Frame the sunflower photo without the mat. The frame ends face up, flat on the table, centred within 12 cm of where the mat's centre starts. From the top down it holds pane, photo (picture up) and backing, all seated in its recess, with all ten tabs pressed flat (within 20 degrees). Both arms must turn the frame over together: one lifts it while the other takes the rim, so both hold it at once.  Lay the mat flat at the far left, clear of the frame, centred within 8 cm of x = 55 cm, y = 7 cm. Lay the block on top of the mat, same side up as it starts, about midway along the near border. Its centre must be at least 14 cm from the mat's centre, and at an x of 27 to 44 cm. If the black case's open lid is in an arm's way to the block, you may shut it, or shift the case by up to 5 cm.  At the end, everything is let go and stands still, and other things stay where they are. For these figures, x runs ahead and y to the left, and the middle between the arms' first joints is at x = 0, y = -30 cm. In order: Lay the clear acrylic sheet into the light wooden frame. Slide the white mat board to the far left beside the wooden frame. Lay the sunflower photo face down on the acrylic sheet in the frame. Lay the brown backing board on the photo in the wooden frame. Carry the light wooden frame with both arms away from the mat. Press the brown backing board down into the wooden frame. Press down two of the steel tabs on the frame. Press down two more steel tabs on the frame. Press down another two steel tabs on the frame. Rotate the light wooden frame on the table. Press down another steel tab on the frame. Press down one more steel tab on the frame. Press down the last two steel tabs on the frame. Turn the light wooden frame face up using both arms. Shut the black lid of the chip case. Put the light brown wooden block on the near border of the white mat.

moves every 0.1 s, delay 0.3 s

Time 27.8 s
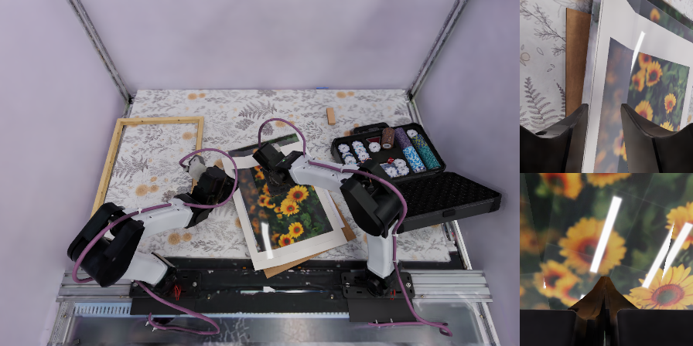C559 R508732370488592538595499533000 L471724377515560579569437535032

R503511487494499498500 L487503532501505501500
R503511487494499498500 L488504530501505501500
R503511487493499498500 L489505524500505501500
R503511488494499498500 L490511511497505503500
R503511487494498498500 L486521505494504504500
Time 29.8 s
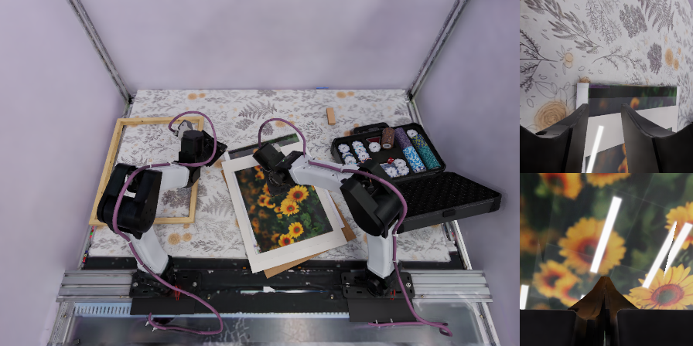C559 R508732370488592538595499532000 L461721408519552583568432526032

R503511487493498498500 L492523486491501504500
R503511487493498498500 L494522486492501504500
R503511487494498498500 L497518487493501503500
R503511487494498498500 L498513490495500502500
R503511487494499498500 L498509492497500501500
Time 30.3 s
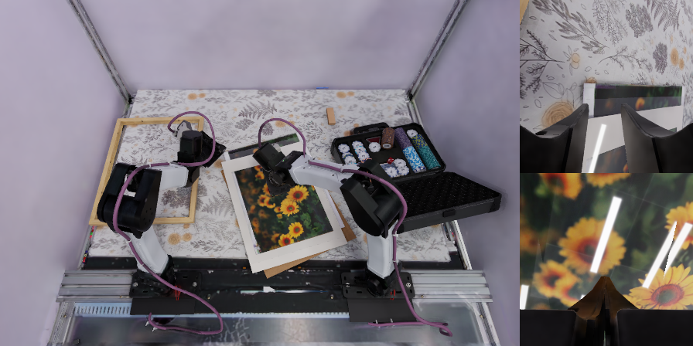C559 R508732370488592538595499532000 L459724407519555581570434528032

R503511487493498498500 L499505496
R503511487493498498500
R503511487494498498500 L501498501
R503511487494498498500 L501497502
R503511487494499498500 L501497502
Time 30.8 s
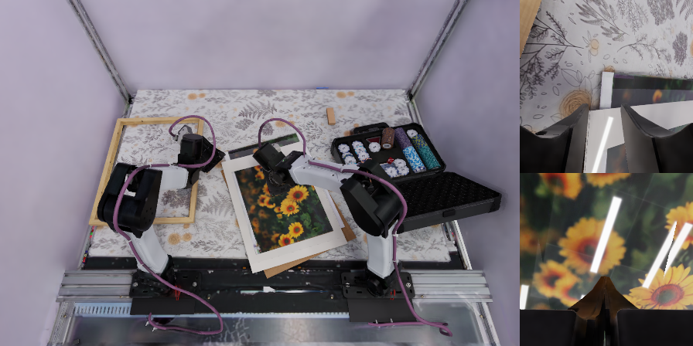C559 R508732370488592538595499532000 L458727404518559578571437531032

R503511487494499498500 L500497502
R503511487493498498500 L500497502
R503511487494498498500 L500497502
R503511487494498498500 L501497502
R503511487494498498500 L501497502
R503511487493498498500 L500497502
R503511487493498498500 L500497502
R503511487494498498500 L500498502
R503511487494498498500 L501498501
R503511487494498498500
R503511488494499498500
R503511488494499498500
R503511487494498498500
R503511487494498498500 L499506500500505499500
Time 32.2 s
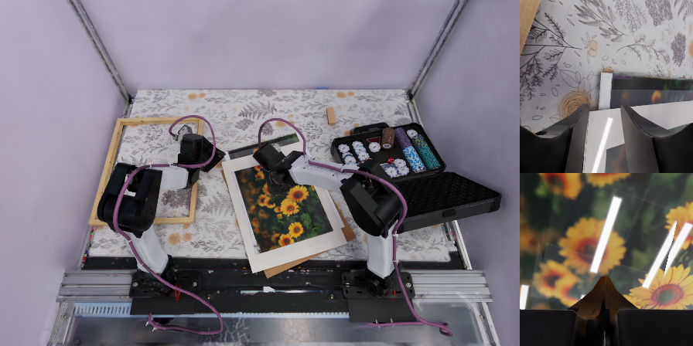C559 R508732370488592538595499532000 L458727404519558579571436530032

R503511487494498498500 L497513500499511499500
R503511487494498498500 L498515499499511500500
R503511487493499498500 L499517498499508501500
R503511487493499498500 L505511497500506501500
R503511487494498498500 L507507498501505500500
R503511487494498498500 L506506498500504500500
R503511488494499498500 L505506497500504501500
R503511487494499498500 L509504500499503501500
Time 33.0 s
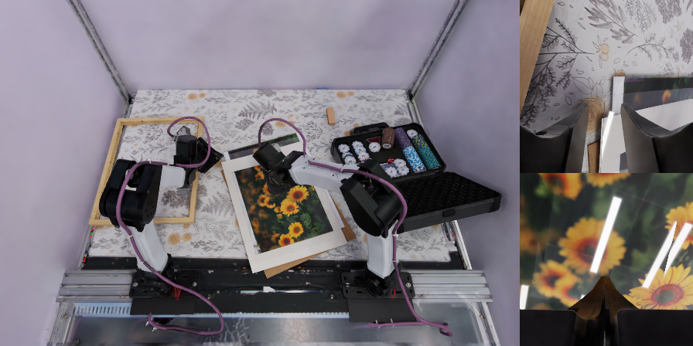C559 R508732370488592538595499532000 L456731405523558578572436526032

R503511487494498498500 L514501504500503501500
R503511487494498498500 L515501508499503501500
R503511488494499498500 L515500512
R503511487494498498500 L513500514
R503511487493498498500 L510501514
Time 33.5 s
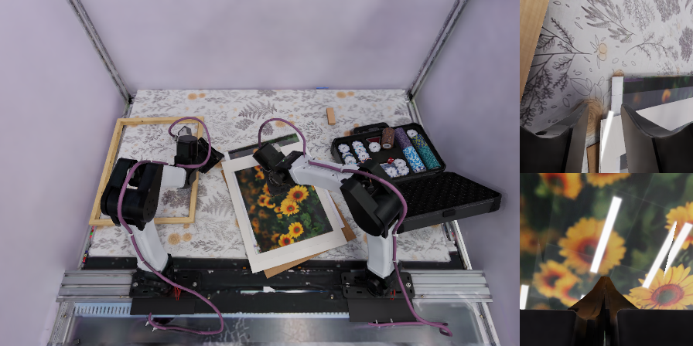C559 R508732370488592538595499532000 L458731406525558578572435525032

R503511487494499498500 L509501509
R503511487494498498500 L508502505
R503511487494498498500 L506499501
R503511487494498498500 L506496500
R503511488494498498500 L505494500
